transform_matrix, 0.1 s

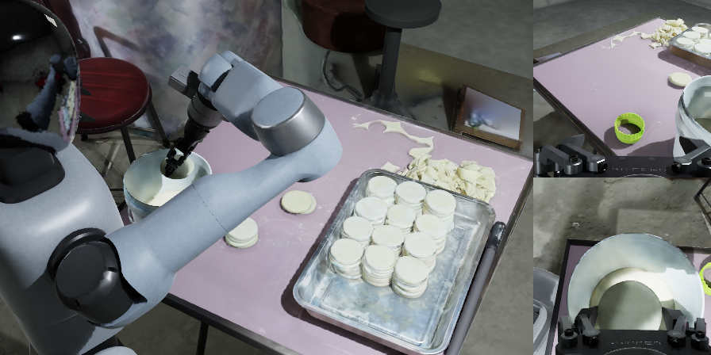R 352 167 230, -18 40 -90, 91 42 0, 71. L 302 441 248, 75 -33 -57, -40 -92 0, 103. Camera -224 -858 1243, 46 58 -67, 78 -63 0
right matrix: -0.380 0.906 -0.185 0.352 0.813 0.423 0.399 0.167 0.440 0.002 -0.898 0.230; gripper: 0.071
left matrix: 0.522 -0.401 0.753 0.302 -0.228 -0.916 -0.330 0.441 0.822 0.000 -0.569 0.248; gripper: 0.103

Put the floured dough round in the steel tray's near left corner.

right matrix: -0.369 0.913 -0.173 0.358 0.822 0.407 0.399 0.162 0.435 0.005 -0.900 0.230; gripper: 0.070
